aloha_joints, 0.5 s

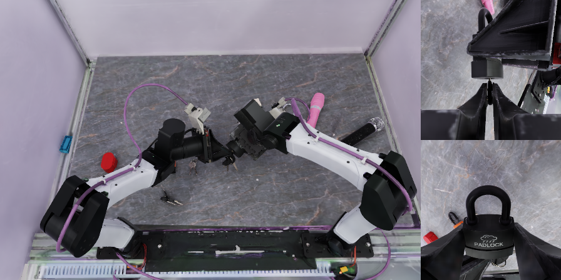R joints 46 91 73 -44 16 87, 279 -31 140, 50 14 -85, -58 -67 -45, 53. L joints -33 78 35 22 31 -31, 250 15 147, 37 -87 -31, -59 -48 65, 5. Camera -160 37 979, 47 3 -88, 0 -100 -3
[-0.580, 1.364, 0.607, 0.379, 0.550, -0.544, 0.05, 0.804, 1.591, 1.266, -0.766, 0.279, 1.523, 0.60]

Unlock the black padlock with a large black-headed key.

[-0.787, 1.298, 0.780, -0.008, 0.126, -0.289, 0.00, 0.803, 1.596, 1.273, -0.769, 0.281, 1.510, 0.45]
